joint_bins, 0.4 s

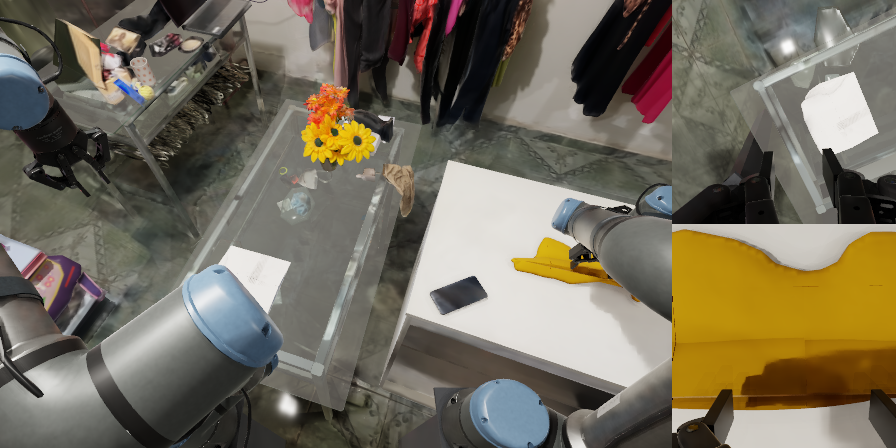R joints -121 -107 -117 -46 90 -13, 369 -678 116, 1 0 -100, -31 -95 0, 88. L joints -47 -75 -88 -107 90 -7, 357 457 503, -1 -1 -100, 76 -65 0, 36. Camera -95 -11 1031, 56 2 -83, 1 -100 -2

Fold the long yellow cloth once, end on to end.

127 127 128 129 128 127 255 128 128 128 128 128 128 103
